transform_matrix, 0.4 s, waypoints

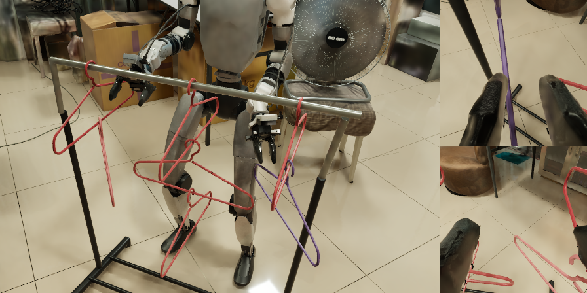R 375 -153 823, 93 17 -33, 17 -98 -1, 79. L 292 243 705, 68 48 -55, 58 -81 1, 27. Camera 1146 467 1317, -77 -33 -55, -42 91 5
right matrix: 0.328 0.174 0.928 0.375 0.048 -0.985 0.168 -0.153 0.943 -0.011 -0.332 0.823; gripper: 0.079
left matrix: 0.448 0.580 0.681 0.292 0.325 -0.815 0.481 0.243 0.833 0.006 -0.553 0.705; gripper: 0.027

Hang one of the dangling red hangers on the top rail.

left matrix: 0.451 0.650 0.612 0.281 0.389 -0.760 0.521 0.244 0.803 0.003 -0.596 0.686
